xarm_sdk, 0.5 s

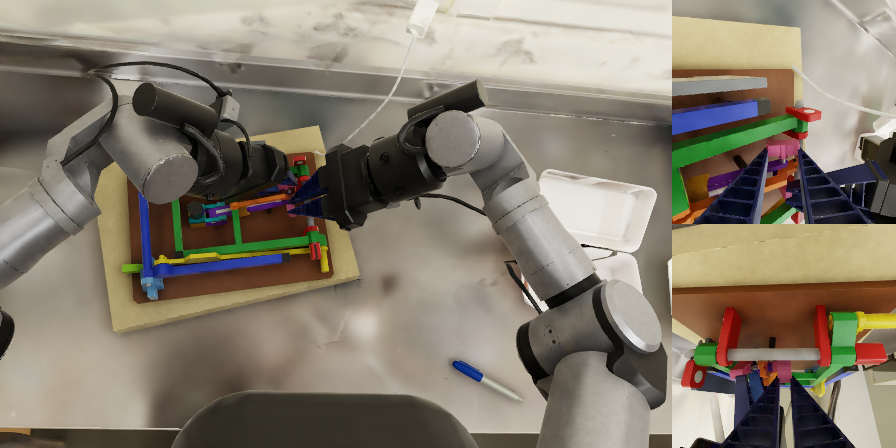R 433 -32 107, -6 67 -74, -99 -13 -4, 12. L 472 -16 98, 25 -58 -78, 14 -77 62, 31. Camera 142 10 878, 32 -13 -94, 1 -99 14
right.set_servo_cartesian([433.2, -32.2, 107.0, -177.3, 41.9, -80.4])
right.set_gripper_position(102)
left.set_servo_cartesian([471.7, -16.4, 98.0, 141.3, -6.3, 15.7])
left.set_gripper_position(254)

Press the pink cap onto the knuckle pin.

right.set_servo_cartesian([433.7, -34.2, 106.3, -177.9, 50.3, -81.0])
right.set_gripper_position(0)
left.set_servo_cartesian([471.7, -16.3, 97.7, 141.3, -6.3, 15.7])
left.set_gripper_position(0)
